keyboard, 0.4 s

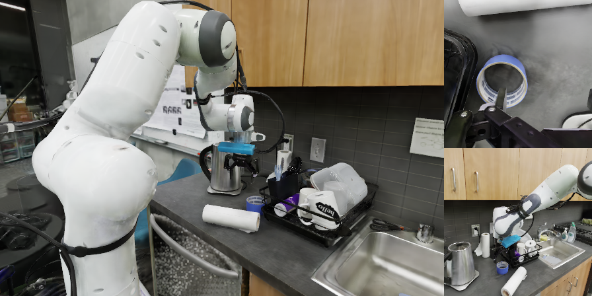R 78 374 961, 0 100 0, -89 0 45, 89. Camera 507, 0 24 97, 100 1 0

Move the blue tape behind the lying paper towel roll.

> f1 x1
